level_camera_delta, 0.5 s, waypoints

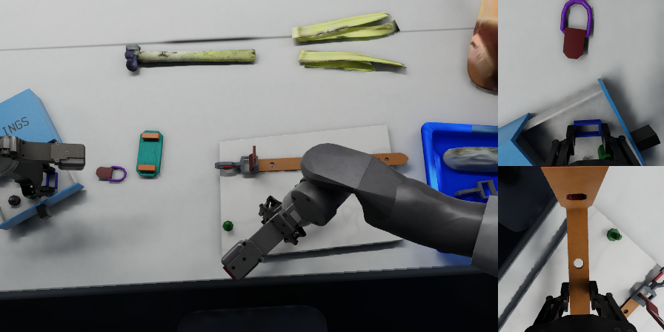R 44 764 110, -22 98 -4, -69 -12 72, 26. L -403 824 213, 8 100 1, 10 0 -99, 33. Camera 850, 0 96 28, 100 0 0

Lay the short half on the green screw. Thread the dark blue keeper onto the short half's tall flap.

R468509491485547510488 L500500500500500500488
